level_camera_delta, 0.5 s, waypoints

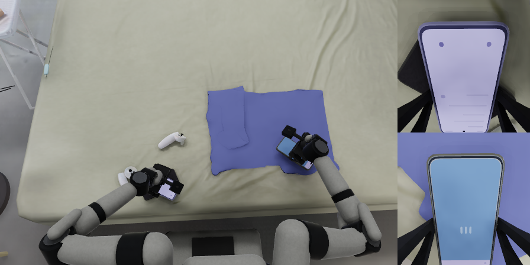R 390 1103 418, -13 99 10, 63 1 78, 77. L -180 1137 294, 0 100 -1, -42 0 -91, 77. Camera 1167, -2 91 42, 100 2 0

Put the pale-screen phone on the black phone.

R423498522501482500484 L501503504502500500513
